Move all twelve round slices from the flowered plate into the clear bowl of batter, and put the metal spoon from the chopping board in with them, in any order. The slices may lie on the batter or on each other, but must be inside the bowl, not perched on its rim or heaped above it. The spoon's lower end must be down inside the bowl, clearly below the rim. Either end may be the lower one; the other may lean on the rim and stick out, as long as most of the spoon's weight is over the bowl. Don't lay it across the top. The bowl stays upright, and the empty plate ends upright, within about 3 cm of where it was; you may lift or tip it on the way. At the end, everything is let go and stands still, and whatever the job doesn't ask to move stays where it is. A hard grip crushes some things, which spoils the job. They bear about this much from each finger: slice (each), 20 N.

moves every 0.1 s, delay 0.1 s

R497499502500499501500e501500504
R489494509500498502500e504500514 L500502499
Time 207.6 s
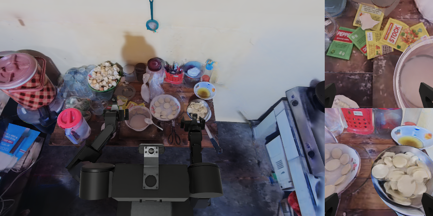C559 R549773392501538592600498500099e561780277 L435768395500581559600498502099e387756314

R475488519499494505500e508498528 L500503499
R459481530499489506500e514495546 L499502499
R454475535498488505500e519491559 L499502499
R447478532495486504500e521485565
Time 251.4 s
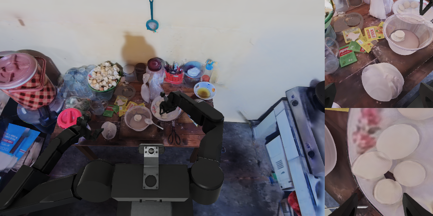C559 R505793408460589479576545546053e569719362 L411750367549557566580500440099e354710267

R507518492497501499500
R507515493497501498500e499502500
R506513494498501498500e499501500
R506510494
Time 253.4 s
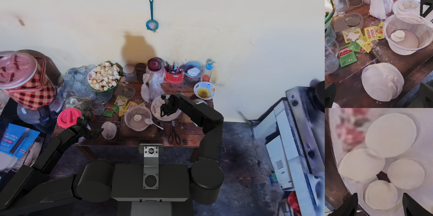C559 R506798407461589478577545545053e569720362 L411750367549557566580500440099e354710267

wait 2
R499503498
R499505496499500500500
R499505495
R499504497499499500500
R499501499
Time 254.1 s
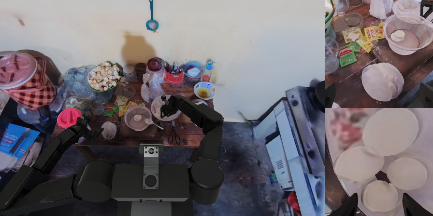C559 R507799405461589477577545545053e569721362 L411750367549557566580500440099e354710267

hold
R497500499
R497500499
R497500499
R497500499
R497500499
R498500499
R498500499
R498500499
R498500499
R498500499
R498500499
R498500499
R498500499
R498500499
R498500499
R498500499
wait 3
R497499499499499500495
R496499498499499500495
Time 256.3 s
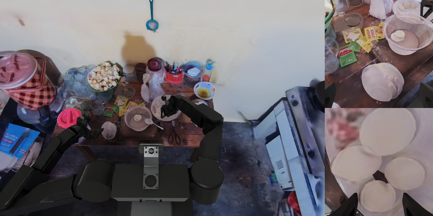C559 R507800405461589476577545545052e569721362 L411750367549557566580500440099e354710267

R496499499500499500495
R498499500500500501495
R500499500500500500495
R500499500500500500495
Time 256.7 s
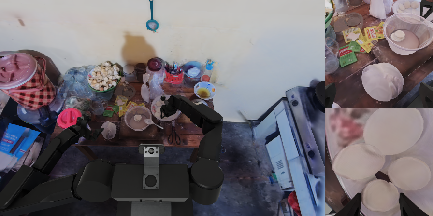C559 R506800405461589476577546545044e568721362 L411750367549557566580500440099e354710267

R501499501500500500495
R501499501500500500495
R500495503501500500495
R498490505501500501508
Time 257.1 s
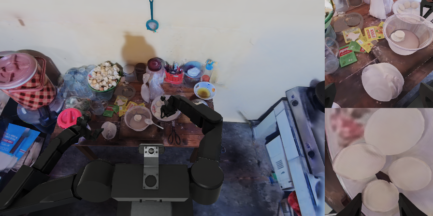C559 R506800405461589476577546545043e568721362 L411750367549557566580500440099e354710267

R498479508
R497469510502501500500
R486448514508504496500
R477431515511506493500
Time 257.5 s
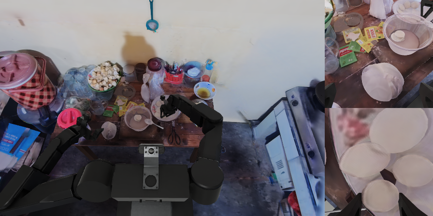C559 R504794406465591477581542540043e568717363 L411750367549557566580500440099e354710267

R463427507514504493500
R454437500514504492500
R438453489512502492500
R428462485512501492500
